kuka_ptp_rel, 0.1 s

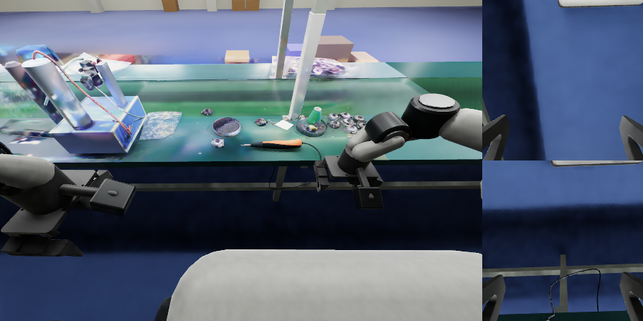R joints -24 82 -24 -140 -23 -47 -83, 351 -187 122, 0 -1 -100, 2 100 -1, 89. L joints -94 131 -95 -144 -8 4 -79, 206 327 216, -1 -1 -100, -100 1 1, 89. Torso joints 560. Base. Camera 64 60 528, 69 1 -72, 1 -100 -1

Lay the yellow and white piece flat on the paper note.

SET_base({forward 5.0, left 1.4, turn_left 0.00})
